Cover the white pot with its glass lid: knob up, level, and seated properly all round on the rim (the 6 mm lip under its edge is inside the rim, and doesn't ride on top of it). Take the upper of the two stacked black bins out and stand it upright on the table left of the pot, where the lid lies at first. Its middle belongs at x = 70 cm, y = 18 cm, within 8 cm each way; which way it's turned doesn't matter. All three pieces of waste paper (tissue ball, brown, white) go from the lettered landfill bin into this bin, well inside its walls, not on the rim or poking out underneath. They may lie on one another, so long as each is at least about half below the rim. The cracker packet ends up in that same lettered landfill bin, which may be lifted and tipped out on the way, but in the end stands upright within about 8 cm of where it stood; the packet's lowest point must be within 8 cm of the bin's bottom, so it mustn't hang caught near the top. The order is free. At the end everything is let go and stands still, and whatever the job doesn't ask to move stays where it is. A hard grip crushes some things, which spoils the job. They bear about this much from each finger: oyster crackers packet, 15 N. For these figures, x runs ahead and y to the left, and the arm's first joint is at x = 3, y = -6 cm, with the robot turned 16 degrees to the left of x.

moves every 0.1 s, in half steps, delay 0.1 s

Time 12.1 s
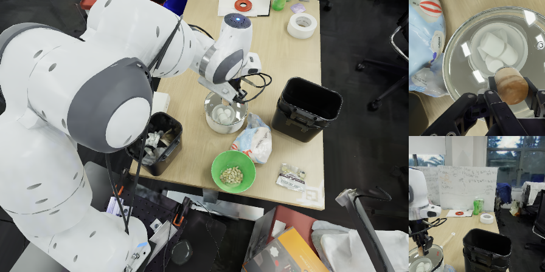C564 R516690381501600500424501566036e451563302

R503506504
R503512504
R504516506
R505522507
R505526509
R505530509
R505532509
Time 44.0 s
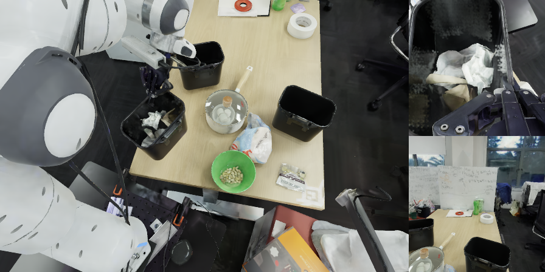C564 R452658362466583456428507569004e435554291

R580392588534520466496
R583398591534520466496
R583404594534520466496
R576424590533518469496
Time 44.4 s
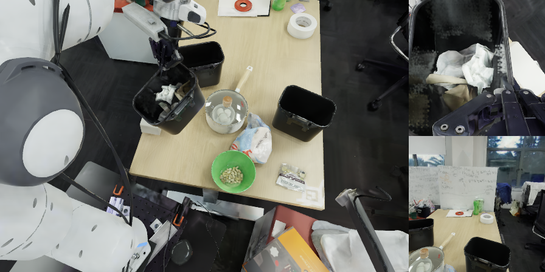C564 R462642373476592470435507576004e434552286

R570442585528516474496
R564454580527516475496
R547472563519512483496
R547480567518512482496
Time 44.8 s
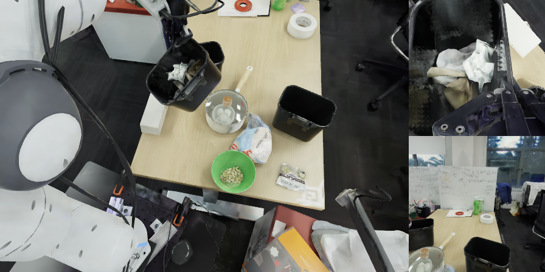C564 R474630386489599487443504582004e434552286

R552486576517514479496
R559486589518516476496
R546492575516512481496
R545496582514512480496
